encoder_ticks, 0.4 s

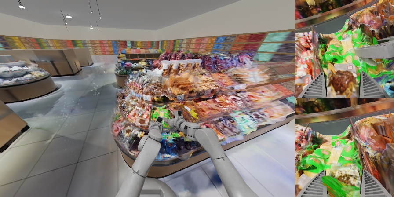R joints -58 -17 -4 -122 36 -54 -16, 607 -172 962, 80 18 -57, 11 -98 -15, 78. L joints 60 -8 37 -117 20 60 9, 552 -63 969, 81 -17 -56, -33 -92 -21, 77. Base. Camera 53 25 1551, 84 -1 -55, 0 -100 1
1384,1855,2004,662,2458,1432,1868,78,2728,1956,2466,718,2279,2725,2156,77,0,0,2048

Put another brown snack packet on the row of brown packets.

1385,1853,1990,690,2445,1461,1877,80,2721,1964,2457,744,2247,2699,2175,80,0,0,2048
